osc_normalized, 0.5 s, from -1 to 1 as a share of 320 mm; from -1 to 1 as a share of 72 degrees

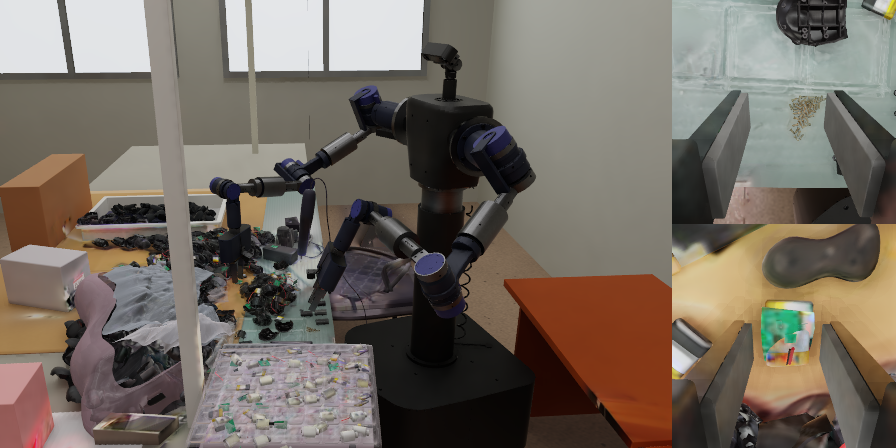R 624 -176 24, 0 0 -100, 65 76 0, 29. L 483 229 98, 40 -11 -91, -27 -96 0, 34. Camera 940 1675 892, -32 -88 -34, -94 34 0

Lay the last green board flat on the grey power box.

[0.002, 0.001, 0.001, 0.000, 0.000, 0.000, 0.46, 0.000, 0.000, 0.000, 0.000, 0.000, 0.000, 0.25]
